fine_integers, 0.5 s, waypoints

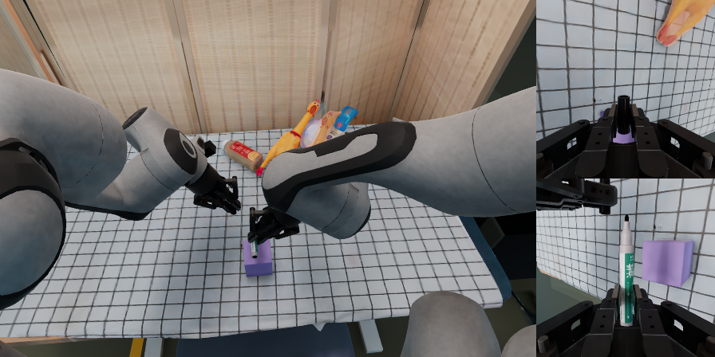R 353 -13 175, 1 59 -81, -1 -81 -59, 14. L 466 47 151, -3 -47 -88, 1 -88 47, 14. Camera -49 -26 826, 66 -3 -75, -8 -100 -3
35251,-1318,17493,-25165,124,-47,1389,46598,4692,15102,26487,45,-401,1421

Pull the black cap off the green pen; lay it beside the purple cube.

35440,-1178,15666,-27301,63,-57,0,42270,12159,12817,29022,126,-34,0
